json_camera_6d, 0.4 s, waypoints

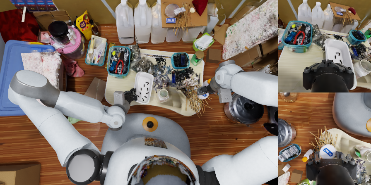R 350 7 986, 0 23 97, -99 11 -3, 56. L -24 -22 1052, 29 -45 85, 96 11 -27, 4. Camera 1128, 0 -24 -97
{"right": {"position": [0.350, 0.007, 0.986], "rotation": [0.113, 0.967, -0.230, -0.994, 0.110, -0.027], "gripper": 0.056}, "left": {"position": [-0.024, -0.022, 1.052], "rotation": [-0.033, -0.889, -0.457, 0.956, 0.105, -0.274], "gripper": 0.004}}

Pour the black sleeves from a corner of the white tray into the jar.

{"right": {"position": [0.350, 0.007, 0.986], "rotation": [0.114, 0.966, -0.231, -0.994, 0.111, -0.025], "gripper": 0.015}, "left": {"position": [-0.027, -0.045, 1.033], "rotation": [0.217, -0.890, -0.401, 0.905, 0.337, -0.259], "gripper": 0.000}}
